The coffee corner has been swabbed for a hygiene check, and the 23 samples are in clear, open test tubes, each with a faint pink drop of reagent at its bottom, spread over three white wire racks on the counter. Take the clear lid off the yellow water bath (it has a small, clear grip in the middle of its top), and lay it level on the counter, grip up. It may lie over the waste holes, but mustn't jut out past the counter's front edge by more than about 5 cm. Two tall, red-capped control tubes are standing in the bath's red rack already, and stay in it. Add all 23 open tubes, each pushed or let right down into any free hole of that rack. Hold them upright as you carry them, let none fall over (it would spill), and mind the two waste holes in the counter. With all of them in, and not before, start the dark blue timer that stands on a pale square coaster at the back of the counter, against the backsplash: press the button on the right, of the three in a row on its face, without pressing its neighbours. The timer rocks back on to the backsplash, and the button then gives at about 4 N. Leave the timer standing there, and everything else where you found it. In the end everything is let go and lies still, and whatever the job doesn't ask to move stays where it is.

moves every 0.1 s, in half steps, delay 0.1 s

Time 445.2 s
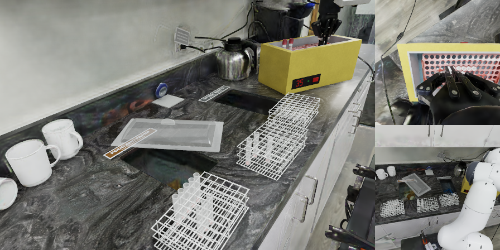C530 R630568519500600500407500462011e627472402

hold
hold
hold
hold
R498498500500500498515
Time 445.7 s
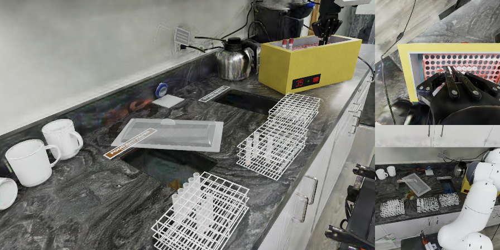C530 R630568519500600500407500462011e628472402

R498498500500500498515
R500498500500500498515
R500498500500500498507
hold
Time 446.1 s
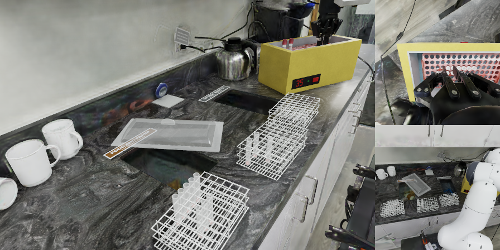C530 R630568519500600500407500462026e628472402

hold
hold
hold
hold
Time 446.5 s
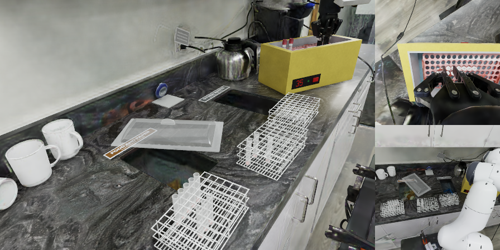C530 R630568519500600500408500462026e628472402

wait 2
R500472500
R500446500
R484404477
R472372450496500502500
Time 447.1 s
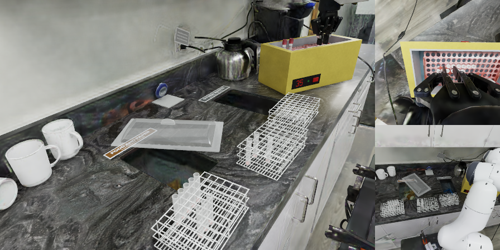C530 R630565520501600501408501461026e628471401

R441390402496494502500
R416422362496488502500
R399462331496486502500
R392490310496486502500
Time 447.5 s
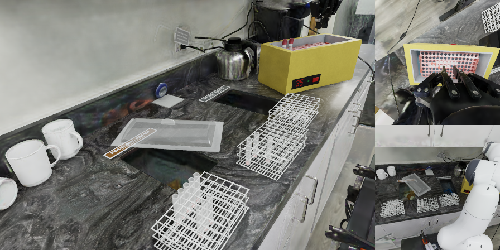C530 R621549511502600501409502458026e629464392

R391502304498484504500
R395504303500484504500
R401510301500482506500
R407516302500482506500
